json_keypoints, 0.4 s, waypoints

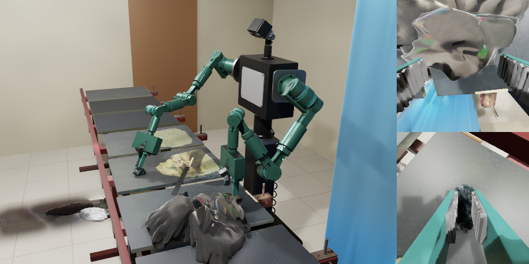R 650 -34 59, 46 29 -84, 54 -84 0, 16. L 358 462 127, 0 -1 -100, -4 -100 1, 80. Camera 949 1673 863, -32 -88 -34, -94 35 0
{"right": {"points": [594.5, -69.0, 159.3, 640.3, -18.6, 58.8, 659.8, -48.7, 59.0]}, "left": {"points": [358.1, 463.0, 246.7, 356.0, 411.8, 127.2, 359.7, 511.8, 126.2]}}

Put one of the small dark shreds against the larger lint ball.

{"right": {"points": [593.6, -69.3, 172.9, 637.1, -15.9, 72.2, 660.9, -53.3, 72.4]}, "left": {"points": [358.2, 462.9, 246.9, 356.2, 411.8, 127.5, 359.9, 511.7, 126.4]}}
